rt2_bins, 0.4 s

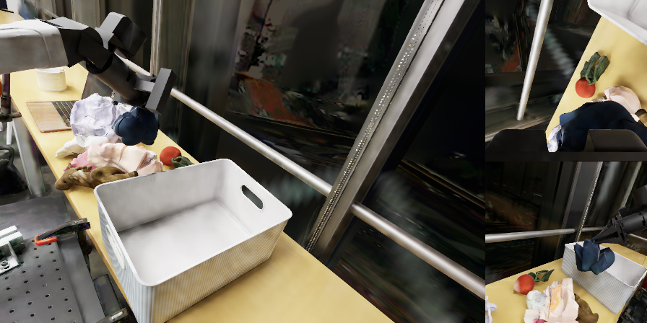R 511 260 304, 70 35 -62, -48 -40 -78, 8. Camera 281 -387 560, 62 62 -49, 77 -60 22

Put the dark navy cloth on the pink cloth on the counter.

0 114 169 109 127 131 146 255
